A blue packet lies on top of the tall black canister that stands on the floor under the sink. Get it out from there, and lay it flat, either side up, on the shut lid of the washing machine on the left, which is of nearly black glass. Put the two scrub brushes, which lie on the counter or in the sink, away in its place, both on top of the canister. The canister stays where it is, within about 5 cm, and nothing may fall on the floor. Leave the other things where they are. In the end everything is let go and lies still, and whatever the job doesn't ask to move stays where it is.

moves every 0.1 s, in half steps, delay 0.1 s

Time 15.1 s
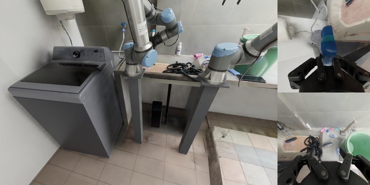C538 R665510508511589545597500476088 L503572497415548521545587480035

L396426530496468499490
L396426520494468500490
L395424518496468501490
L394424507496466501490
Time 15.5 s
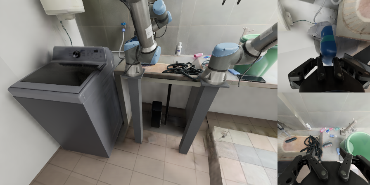C538 R665510508511589545597500476088 L484559502413550501549586487035

L393424502495466503490
L393422493493466504490
L393422487493468504490
L395422480493466504490
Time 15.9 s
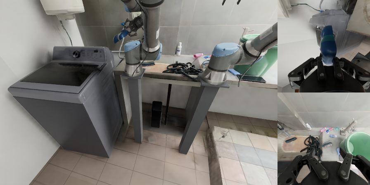C538 R665510508511589545597500476088 L464545502414548481550587494035

L398424475493466504490
L436450484495478503490
L471478493499492502490
hold
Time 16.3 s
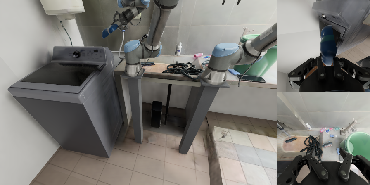C538 R665510508511589545597500476088 L449534499418545464548588499035

hold
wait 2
L498498499
L489494497497496505490
L477486492495492512490
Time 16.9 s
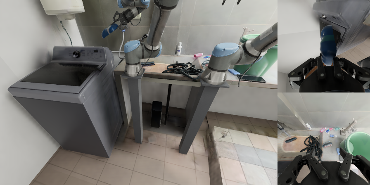C538 R665510508511589545597500476088 L449534499418544464548588499035

L463478487492488517490
L452468484491488521490
L442464482488486526490
L433460481485484531490
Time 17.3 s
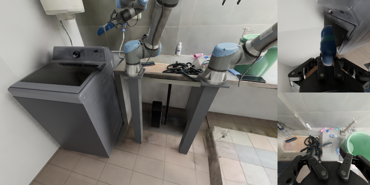C538 R665510508511589545597500476088 L442529496416533457538593498035

L426456480482484532490
L421454482478486533490
L415454485475490531490
L408458489475494531490
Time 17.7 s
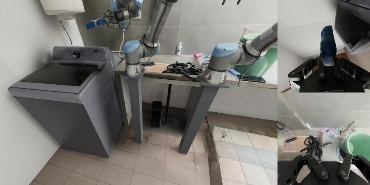C538 R665510508511589545597500476088 L428521493416510446519598489035

L403462493474498528490
L398474496474502526490
L392486498474506519490
L386500499477510514490
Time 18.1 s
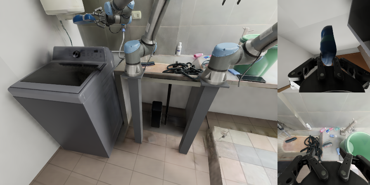C538 R665510508511589545597500476088 L410515491417486446502596473035

L381520496479514506490
L381540495483516498490
L382560486488518493490
L385578481494520487490
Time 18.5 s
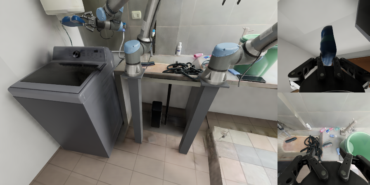C538 R665510508511589545597500476088 L389519491413477456495592461035

L391596473501522481490
L402610466508522477490
L414620459516520473490
L430626454521516472490
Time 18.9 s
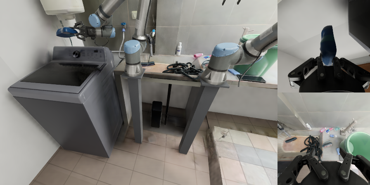C538 R665510508511589545597500476088 L369536486406488468501593462035

L444628453525514471490
L459624453530512471490
L472620456534510470490
L483612461536508472490
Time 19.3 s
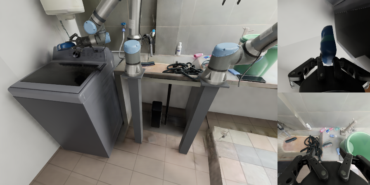C538 R665510508511589545597500476088 L359559478403510477516596477035

L493600465537504476490
L500588467536502478490
L503576474532500481490
L507562480529500484490
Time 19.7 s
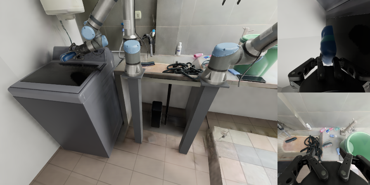C538 R665510508511589545597500476088 L358577471406530485530595499035

L507548486524500488490
L507534488518500491490
L504522493511500495490
L503510497
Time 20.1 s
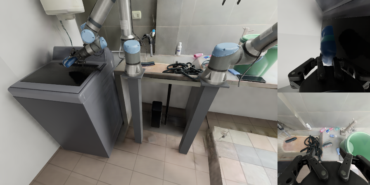C538 R665510508511589545597500476088 L359585469408538490537592512035

hold
hold
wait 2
L498522499
L498562499
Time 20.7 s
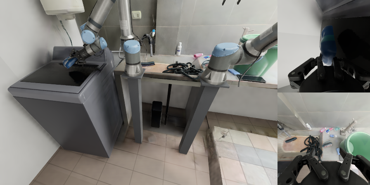C538 R665510508511589545597500476088 L359586469408539491538592513034

L500578500
L502550501
L500514500
hold
